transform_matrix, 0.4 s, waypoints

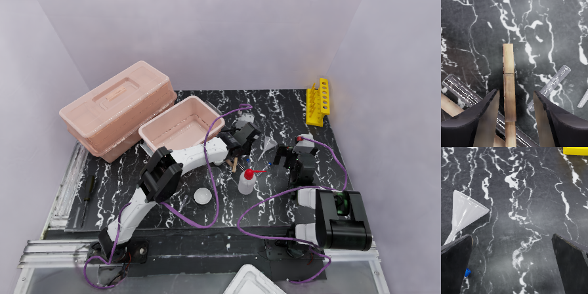R 349 -336 78, 96 -11 -27, -12 -99 -2, 91. L 399 -139 52, 72 -18 -68, -23 -97 1, 40. Camera -153 -28 897, 54 -3 -84, -2 -100 2
right matrix: 0.266 -0.118 0.957 0.349 -0.052 -0.993 -0.108 -0.336 0.962 -0.021 -0.271 0.078; gripper: 0.091
left matrix: 0.660 -0.230 0.715 0.399 -0.147 -0.973 -0.177 -0.139 0.737 0.012 -0.676 0.052; gripper: 0.040

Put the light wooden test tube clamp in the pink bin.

right matrix: 0.266 -0.118 0.957 0.349 -0.052 -0.993 -0.108 -0.336 0.963 -0.021 -0.270 0.078
left matrix: 0.655 -0.225 0.721 0.401 -0.145 -0.974 -0.172 -0.139 0.742 0.008 -0.671 0.053; gripper: 0.039
